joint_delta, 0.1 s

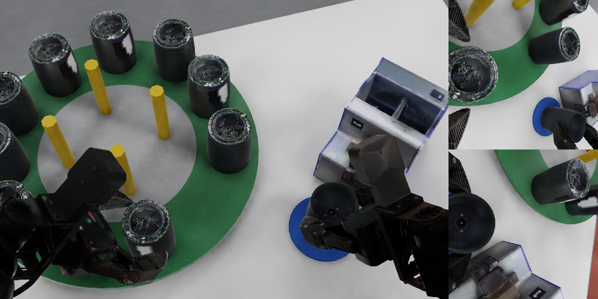R joints -1 -35 8 -127 -60 70 -27, 435 -198 63, 60 20 -77, 32 -95 0, 69. L joints -29 42 -40 -120 22 63 -33, 439 62 85, 27 -58 -77, -91 -42 0, 88. Camera 122 13 838, 49 -9 -87, -17 -98 0

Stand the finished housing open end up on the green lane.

R466471495485448527503477 L501500501499500498501499
